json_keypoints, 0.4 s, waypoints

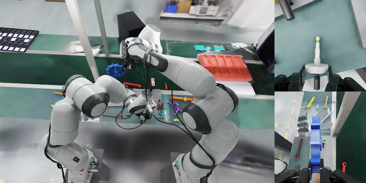R 524 104 410, -4 49 -87, 100 7 0, 17. L 331 -46 34, -6 2 -100, -30 -95 0, 46. Camera -132 6 1185, 53 0 -85, 4 -100 2
{"right": {"points": [528.9, 45.5, 514.6, 505.6, 102.8, 410.1, 542.7, 105.5, 409.9]}, "left": {"points": [337.6, -48.3, 154.1, 321.0, -77.5, 34.2, 340.8, -14.3, 34.4]}}

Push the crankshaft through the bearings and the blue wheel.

{"right": {"points": [528.9, 45.6, 514.4, 514.3, 103.6, 409.9, 534.6, 105.1, 409.8]}, "left": {"points": [336.6, -46.9, 170.8, 325.1, -57.4, 51.1, 333.0, -32.0, 51.1]}}
